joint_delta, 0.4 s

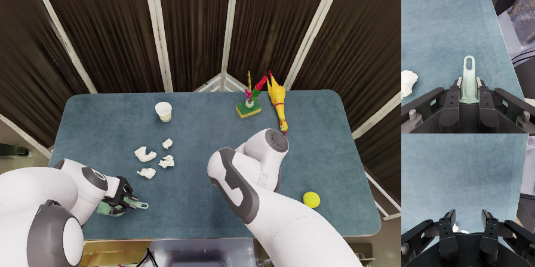R joints -4 -23 22 -160 42 140 40, 364 -103 195, 6 33 -94, -98 19 0, 46. L joints -13 0 26 -162 -44 139 108, 300 243 65, -10 -49 -86, -98 19 1, 21. Camera 58 -17 1074, 47 -1 -88, -1 -100 0

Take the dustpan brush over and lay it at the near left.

R500500500500501500500501 L498559493517431510568479
